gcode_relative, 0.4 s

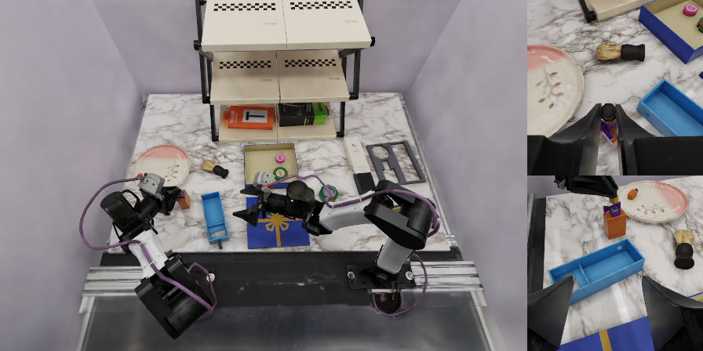R 198 120 132, 25 97 -8, 97 -25 0, 69. L 251 327 117, 86 -47 -19, -48 -88 1, 13. Camera -179 54 929, 51 -1 -86, -1 -100 0

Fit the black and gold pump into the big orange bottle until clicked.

T1 G91 G1 X0.0 Y0.0 Z0.0 A0.0 B0.0 C0.0 S70.0
T2 G91 G1 X-5.8 Y-3.7 Z-25.1 A-3.0 B3.3 C0.9 S0.0
